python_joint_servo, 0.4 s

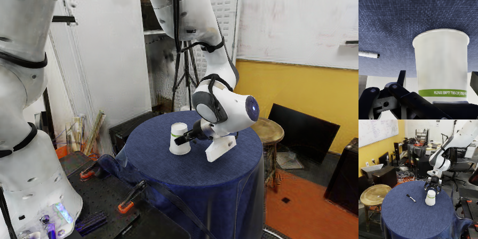R joints -43 32 15 -126 50 123 -152, 472 -69 60, 14 78 -61, -98 18 -1, 88. Camera -51 -476 475, 69 57 -45, 62 -78 -3
arm.servo_j([-0.759, 0.556, 0.257, -2.204, 0.875, 2.153, -2.657])
arm.gripper.move(0.088)

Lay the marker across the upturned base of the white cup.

arm.servo_j([-0.759, 0.548, 0.258, -2.211, 0.875, 2.152, -2.655])
